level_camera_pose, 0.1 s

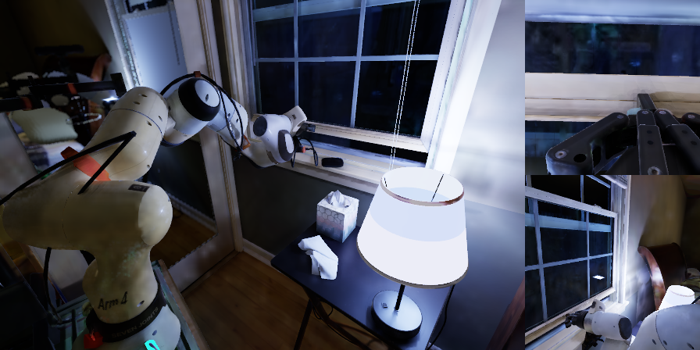R 189 357 1112, 64 27 72, -75 2 66, 0. Camera 686, -3 46 89, 100 7 0
R547589528564527572425502566000

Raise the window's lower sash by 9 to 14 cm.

R548578529564521574424500565000
